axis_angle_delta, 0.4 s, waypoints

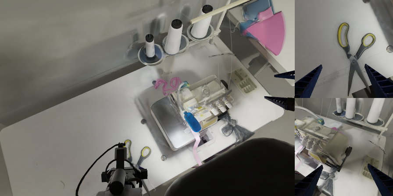R 242 -512 272, 70 40 -59, 49 -87 -1, 103. L 246 94 86, 38 -15 -91, -39 -92 -1, 98. Camera 161 42 924, 35 -18 -92, -45 -89 0

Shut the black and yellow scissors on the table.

left position: 0.8 -4.6 -1.8; rotation: 0.30 0.81 -0.50 10.8; gripper: 9.7
